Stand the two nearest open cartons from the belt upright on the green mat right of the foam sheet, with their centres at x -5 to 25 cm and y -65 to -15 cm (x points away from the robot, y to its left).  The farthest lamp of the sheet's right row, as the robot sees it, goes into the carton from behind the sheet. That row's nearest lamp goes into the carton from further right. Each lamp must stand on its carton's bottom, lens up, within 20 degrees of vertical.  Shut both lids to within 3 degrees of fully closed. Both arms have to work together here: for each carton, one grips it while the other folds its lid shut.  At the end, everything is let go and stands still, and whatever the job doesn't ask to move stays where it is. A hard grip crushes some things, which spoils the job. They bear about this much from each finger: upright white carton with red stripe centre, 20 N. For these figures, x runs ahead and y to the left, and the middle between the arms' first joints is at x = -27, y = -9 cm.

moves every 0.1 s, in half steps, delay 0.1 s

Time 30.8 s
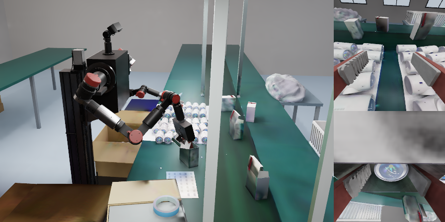C520 R528692644526596511457502590059e460660608 L525684800593536491492497400070e387673813

R500472502
R500472502
R500470500
R500472500
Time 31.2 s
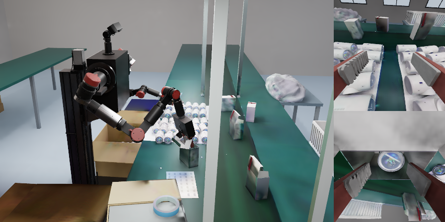C520 R527686644526596511457502590059e462658609 L525684800593536491492497400070e387673813

R502486500
hold
hold
hold
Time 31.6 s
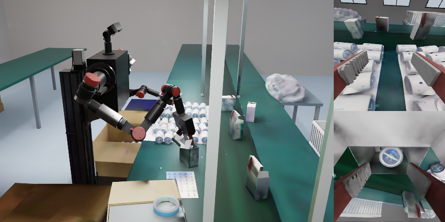C520 R528684644526596511457502590059e463657609 L525684800593536491492497400070e388674813

L505504487498502500500e506504497
L517518450494508501500e521512492
L532532400488518501500e543522484
L543538349484528502500e566530475
L546534302482534502500e585534469
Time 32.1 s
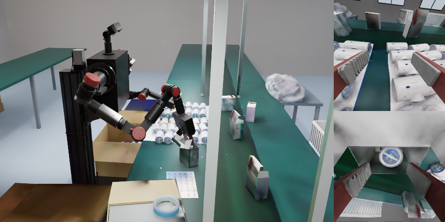C520 R528684644526596511457502590059e463657609 L531691780590537477479490403070e396677810

L542522264482542500500e603532463
L528508242486550497500e614528458
L509496230489554495500e622518453
L487488232495554492500e626508451
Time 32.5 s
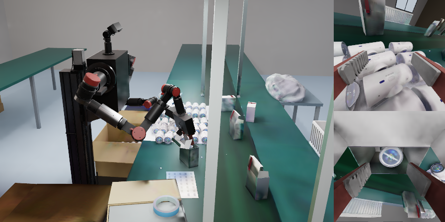C520 R528684644526596511457502590059e463657609 L536695726576532443447480418070e418682802

L467486252503554490500e624496453
L454488282509552487500e618486454
L449496318511546487500e608478457
L451502356513538487500e593474462
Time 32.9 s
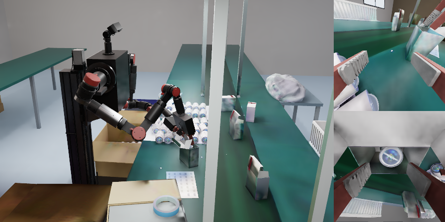C520 R528684644526596511457502590059e463657609 L527694679552531420419488443070e441680793

L459508396515530486500e575474470
L471508431511522489500e556478478
L486506461507512493500e533486487
L497502486504504498500e514494495
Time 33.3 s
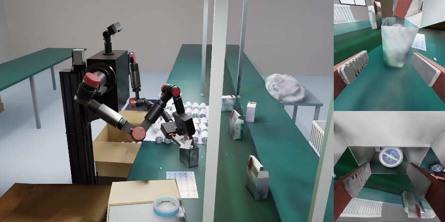C520 R528684644526596511457502590059e463657609 L520696663541534415410499456070e453676788

hold
hold
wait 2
L499506490
L498510480
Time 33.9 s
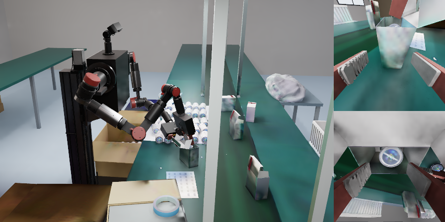C520 R528684644526596511457502590059e463657609 L520697662540535415410499457070e454676787

L498508478498502500500
L500508484
L505506485e488498477
L507504485e485498473
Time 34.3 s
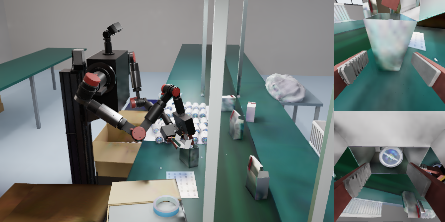C520 R528684644526596511457502590059e463657609 L521698658540534415409500458070e454675783

L503506486
L505506487
L505504487
L505502489
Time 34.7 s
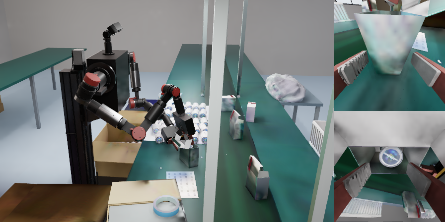C520 R528684644526596511457502590059e463657609 L521700655539534415409499458070e453674779

L505502489
L503502492
L503502492e490498485
L503502492e490498483
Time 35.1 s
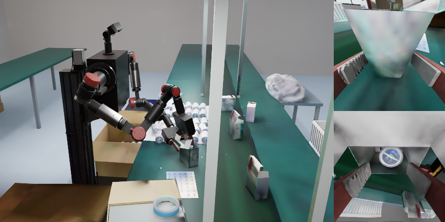C520 R528684644526596511457502590059e463657609 L523700653540534415409500458070e453673777

L501502492
L503502494
L503502494
L503504494
